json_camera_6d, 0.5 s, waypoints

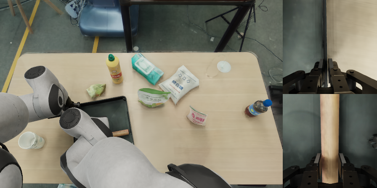R -206 202 851, 3 39 92, 18 90 -39, 24. L -339 97 886, 5 52 85, -98 18 -5, 6. Camera 893, -2 -38 -93
{"right": {"position": [-0.206, 0.202, 0.851], "rotation": [0.983, -0.179, 0.042, 0.181, 0.902, -0.392], "gripper": 0.024}, "left": {"position": [-0.339, 0.097, 0.886], "rotation": [0.182, 0.832, -0.524, -0.982, 0.183, -0.049], "gripper": 0.006}}

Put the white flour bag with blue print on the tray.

{"right": {"position": [-0.202, 0.211, 0.857], "rotation": [0.984, -0.172, 0.051, 0.179, 0.906, -0.383], "gripper": 0.045}, "left": {"position": [-0.339, 0.097, 0.886], "rotation": [0.179, 0.829, -0.530, -0.983, 0.176, -0.055], "gripper": 0.000}}
